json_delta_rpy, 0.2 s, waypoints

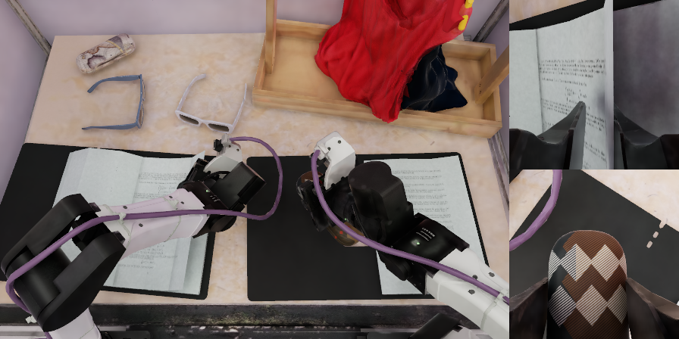R 272 -118 146, 67 47 -57, 57 -82 0, 60. L 326 155 42, 71 41 -58, -9 -76 -64, 18. Camera 3 -17 841, 41 3 -91, 1 -100 -3

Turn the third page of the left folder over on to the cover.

{"right": {"position": {"x": -0.2, "y": -0.1, "z": 0.0}, "grip": 0.23}, "left": {"position": {"x": 0.8, "y": -0.5, "z": 2.1}, "rotation": {"roll": 0.0, "pitch": -0.4, "yaw": 0.0}, "grip": 0.19}}
